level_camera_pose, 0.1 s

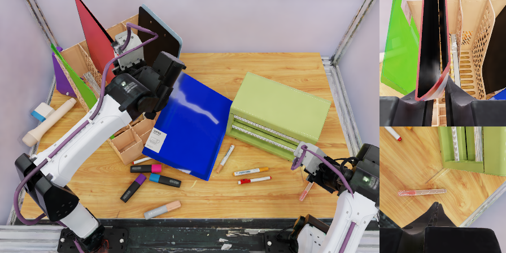R 355 816 335, -27 74 61, 53 -42 74, 0. L -180 618 529, -57 22 79, 81 3 58, 12. Camera 972, -1 86 51, 100 1 0
R589704334473574561553458574000 L455654382443522579581503558012

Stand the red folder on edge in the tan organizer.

R589704334473574561553459574000 L455658383442521579581500559000
